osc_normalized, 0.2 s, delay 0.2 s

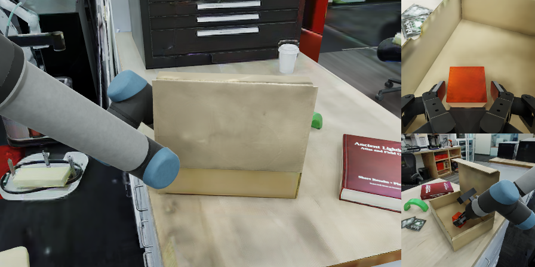R 679 313 42, 67 -8 -74, -12 -99 0, 68. Camera 336 -369 574, 36 77 -53, 91 -42 0

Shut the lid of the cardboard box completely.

[-0.031, 0.010, 0.062, -0.004, -0.037, -0.039, -0.60]
